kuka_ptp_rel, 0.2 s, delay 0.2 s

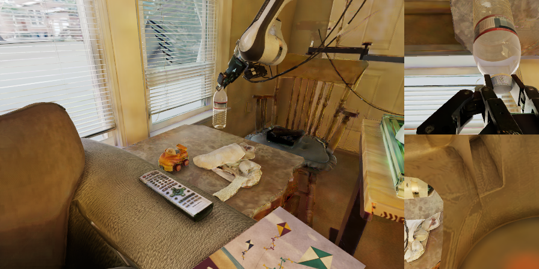R joints -12 35 9 -123 21 196 -20, 689 -93 250, 59 -8 -80, 14 99 0, 28. Camera 218 799 460, 49 -77 -40, -84 -54 1

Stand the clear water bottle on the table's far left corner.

PTP_REL {A1 5.44, A2 -0.42, A3 -3.50, A4 2.27, A5 0.99, A6 -2.88, A7 0.57}
GRIP(0.1)
